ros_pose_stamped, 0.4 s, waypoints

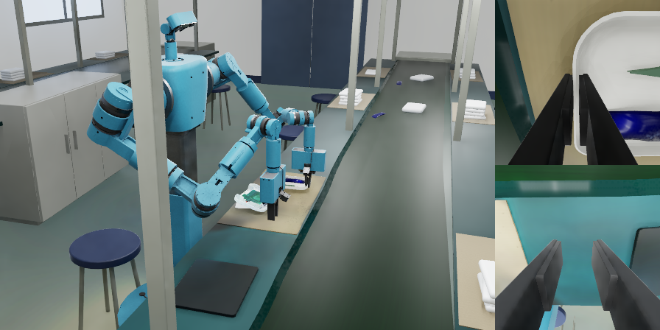R 449 -186 136, 1 0 -100, 0 -100 0, 26. L 436 372 29, 1 -1 -100, -100 -4 -1, 4. Camera 901 -1678 879, -32 88 -34, 94 34 0
right_pose: {position: {x: 0.4492, y: -0.1860, z: 0.1358}, orientation: {x: 1.000, y: 0.000, z: 0.005, w: 0.000}}
right_gripper: {position: 0.0257}
left_pose: {position: {x: 0.4362, y: 0.3724, z: 0.0293}, orientation: {x: -0.720, y: 0.693, z: -0.006, w: 0.002}}
left_gripper: {position: 0.0041}

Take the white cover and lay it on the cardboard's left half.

left_pose: {position: {x: 0.4360, y: 0.3729, z: 0.0253}, orientation: {x: -0.718, y: 0.696, z: -0.006, w: 0.003}}
left_gripper: {position: 0.0238}
